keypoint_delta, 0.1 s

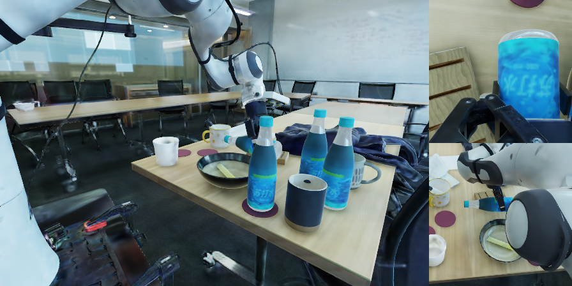R 171 253 743, 14 90 -41, -65 -22 -72, 65. Camera 325, 0 30 95, 100 0 0

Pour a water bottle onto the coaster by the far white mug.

R496492495468491468522506526
